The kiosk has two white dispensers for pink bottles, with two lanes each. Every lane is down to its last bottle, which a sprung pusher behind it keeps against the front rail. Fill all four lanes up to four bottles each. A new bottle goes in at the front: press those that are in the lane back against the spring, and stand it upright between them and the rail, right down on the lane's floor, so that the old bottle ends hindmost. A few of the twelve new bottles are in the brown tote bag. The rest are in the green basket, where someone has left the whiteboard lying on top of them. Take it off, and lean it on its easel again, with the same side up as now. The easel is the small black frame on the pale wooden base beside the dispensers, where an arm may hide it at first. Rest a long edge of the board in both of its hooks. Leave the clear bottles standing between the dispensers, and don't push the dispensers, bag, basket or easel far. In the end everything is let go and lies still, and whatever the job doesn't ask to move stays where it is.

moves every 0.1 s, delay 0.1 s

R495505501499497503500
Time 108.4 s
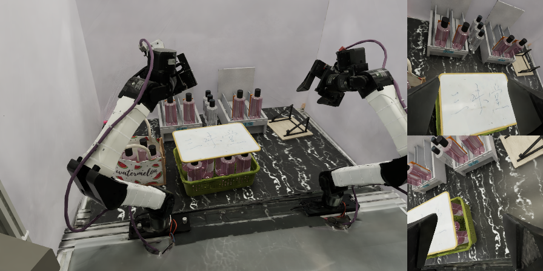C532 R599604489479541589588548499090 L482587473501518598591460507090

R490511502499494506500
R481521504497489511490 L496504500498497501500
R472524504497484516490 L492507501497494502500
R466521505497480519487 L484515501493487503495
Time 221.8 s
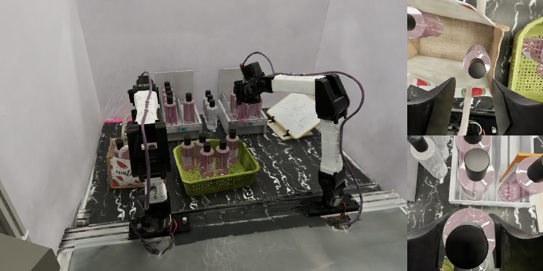C532 R550641549484553583598499520051 L454644478483584552595501530046

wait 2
L500501500500496500500
L500501500501492500500
L500501501502485501500
L498501502503477501500
L498500504505472502500
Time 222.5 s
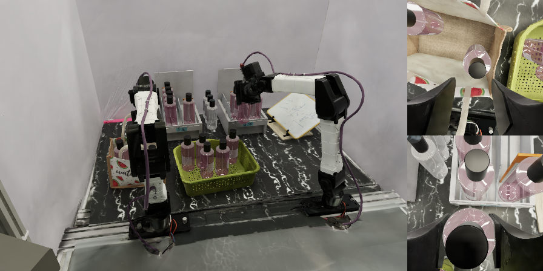C532 R550641549484553583598499520051 L454645478480584551593500536046

L496499504505468503500
L494500504505466504500
L493501503505466504500
L492500502505465505500
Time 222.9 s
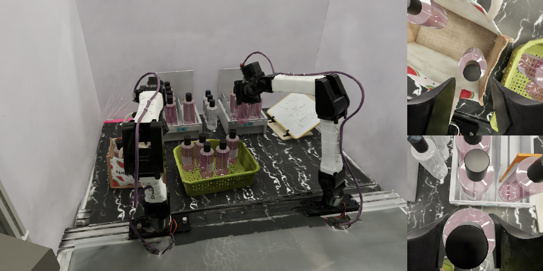C532 R550641549484553583598499520051 L455646479468582547583500556046

L492498500505465506500
L491501499504466506500
L490502499504468506500
L487513500504476506500
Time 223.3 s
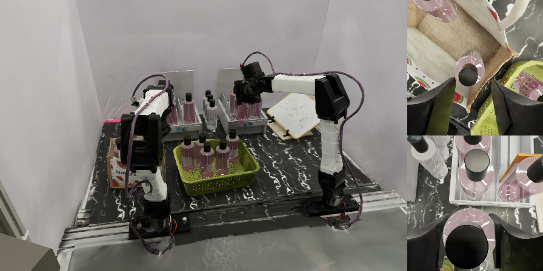C532 R550641549484553583598499520051 L455649480454580537564501577046

L487524501504483506500
L488522500503489505500
L491519500502493504500
L492510505504495504500
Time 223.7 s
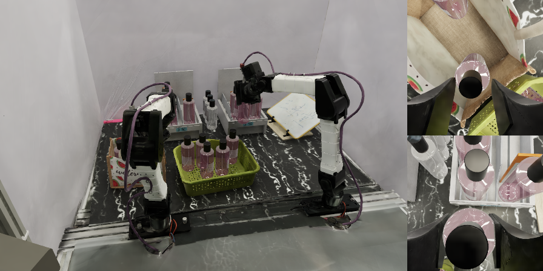C532 R550641549484553583598499520051 L454657480448579531553502585046

L494506504503496504500
L495504502502497504500
L495500501501497503460
L496499500501497503460
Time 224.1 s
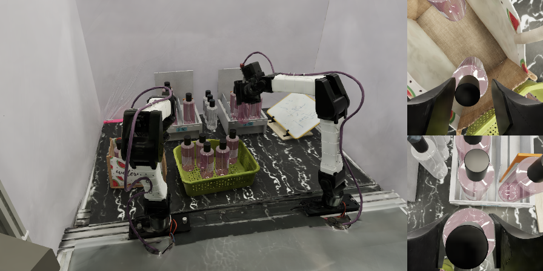C532 R550641549484553583598499520051 L453659481446578532552501586040

L497500499501497502468
L499501499500498501474
L498501499500498501474
L498500499500498501474
